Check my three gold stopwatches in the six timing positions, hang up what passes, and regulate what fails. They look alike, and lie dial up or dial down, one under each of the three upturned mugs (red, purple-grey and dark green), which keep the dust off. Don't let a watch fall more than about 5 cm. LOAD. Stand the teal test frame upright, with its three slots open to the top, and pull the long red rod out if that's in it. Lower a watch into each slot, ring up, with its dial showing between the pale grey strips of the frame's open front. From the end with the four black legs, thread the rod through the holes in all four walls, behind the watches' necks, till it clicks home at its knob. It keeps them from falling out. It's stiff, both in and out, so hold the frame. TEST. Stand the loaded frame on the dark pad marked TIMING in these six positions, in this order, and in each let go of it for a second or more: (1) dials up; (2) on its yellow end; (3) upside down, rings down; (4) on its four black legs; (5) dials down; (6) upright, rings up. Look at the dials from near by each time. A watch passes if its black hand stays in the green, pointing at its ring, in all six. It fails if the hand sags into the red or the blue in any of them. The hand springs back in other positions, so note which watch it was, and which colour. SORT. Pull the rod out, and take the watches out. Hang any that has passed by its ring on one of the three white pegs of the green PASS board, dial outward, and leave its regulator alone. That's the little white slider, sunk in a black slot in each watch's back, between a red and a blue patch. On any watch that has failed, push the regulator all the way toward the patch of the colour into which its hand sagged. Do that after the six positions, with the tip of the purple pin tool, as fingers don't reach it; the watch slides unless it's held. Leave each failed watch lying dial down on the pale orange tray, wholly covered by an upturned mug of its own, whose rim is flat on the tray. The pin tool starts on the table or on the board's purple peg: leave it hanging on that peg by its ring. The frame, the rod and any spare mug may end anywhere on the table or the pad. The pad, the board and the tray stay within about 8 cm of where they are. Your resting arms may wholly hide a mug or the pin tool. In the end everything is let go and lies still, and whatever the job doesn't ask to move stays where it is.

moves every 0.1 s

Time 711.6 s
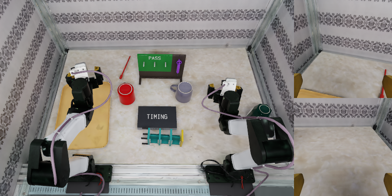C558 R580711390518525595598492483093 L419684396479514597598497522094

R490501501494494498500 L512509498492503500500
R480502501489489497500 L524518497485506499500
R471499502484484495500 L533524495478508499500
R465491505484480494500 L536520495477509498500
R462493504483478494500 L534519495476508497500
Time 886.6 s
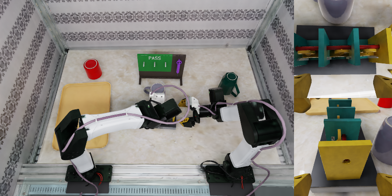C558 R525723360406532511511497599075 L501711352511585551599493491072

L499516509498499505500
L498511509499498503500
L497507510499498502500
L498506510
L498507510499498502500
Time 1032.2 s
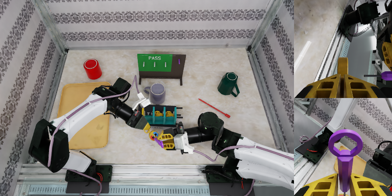C558 R500682312401511489484441580012 L491696330579548462523420445004

L499493499500498496497
L500496500
hold
hold
hold
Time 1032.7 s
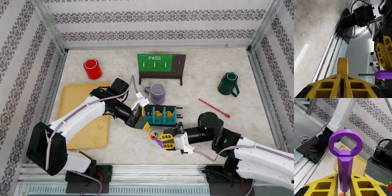C558 R500683312401511489484442580012 L491695330581546463521419445004

hold
R500503501
R499505502500500499490
R499506502
R499509503500500498490
R498511504
R498511503500500497490
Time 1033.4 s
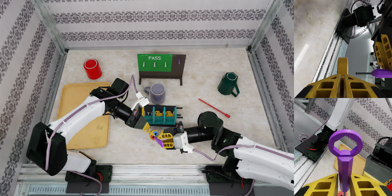C558 R500684313401512490485442580012 L491695330581546464521419445004

R498509501
R499507500
R499506499
R499506499
R499507500
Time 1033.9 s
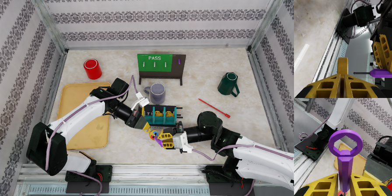C558 R500684313401513490484441579012 L491695330581546464521419445004

R499506499
R499505499
R500503499
R500503499
R500502499
R500502499
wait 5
R501501498
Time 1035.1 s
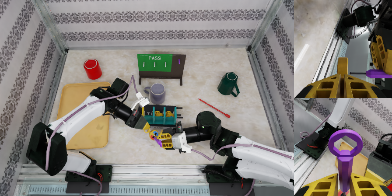C558 R499686314402514490483442580012 L491695330581546464521419445004

R501501498
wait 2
R500497499
R500497499
R500497500
R500497500
R500498500
R500497500
